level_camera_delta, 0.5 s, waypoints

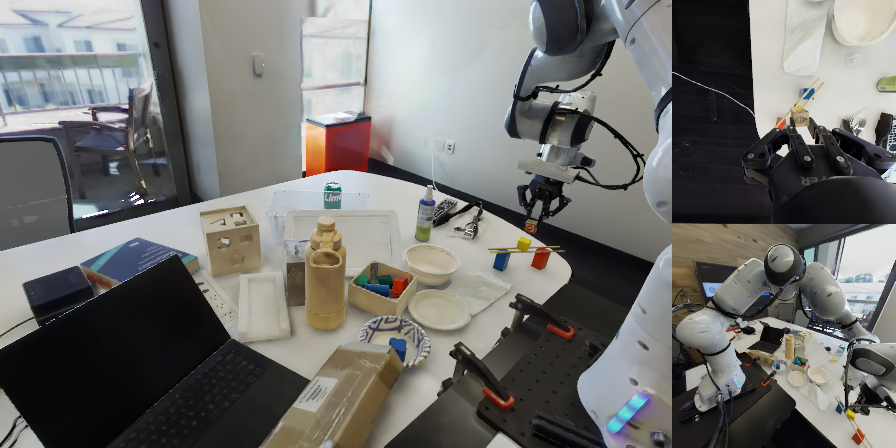R 564 476 934, -10 99 -8, -69 -1 72, 28. Camera 632, 1 47 88, 100 -3 0

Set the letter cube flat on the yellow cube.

R503516510498499500472
